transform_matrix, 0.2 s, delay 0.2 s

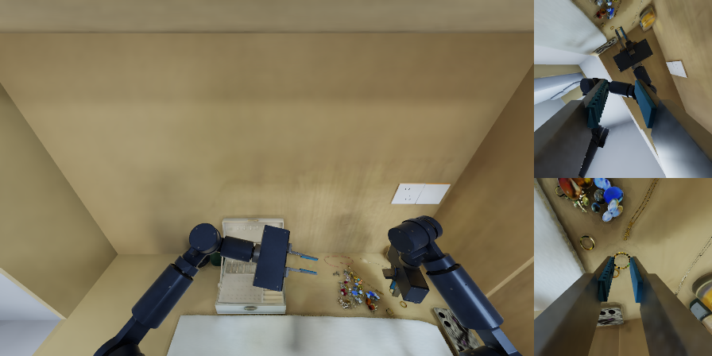R 479 -446 49, -1 -8 -100, 97 -25 1, 19. L 459 -132 226, -11 -97 -20, 85 -20 49, 31. Base. Camera 145 1 716, 85 0 -52, 0 -100 0
right matrix: 0.251 0.968 -0.013 0.479 0.964 -0.252 -0.083 -0.446 -0.083 0.008 -0.996 0.049; gripper: 0.019
left matrix: 0.513 0.852 -0.109 0.459 0.119 -0.196 -0.973 -0.132 -0.850 0.486 -0.202 0.226; gripper: 0.031
base: 0.000 0.000 0.000

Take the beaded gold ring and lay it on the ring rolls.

right matrix: 0.251 0.968 -0.012 0.479 0.964 -0.252 -0.084 -0.446 -0.084 0.009 -0.996 0.049; gripper: 0.012
left matrix: 0.371 0.928 -0.038 0.477 0.026 -0.052 -0.998 -0.127 -0.928 0.370 -0.044 0.257
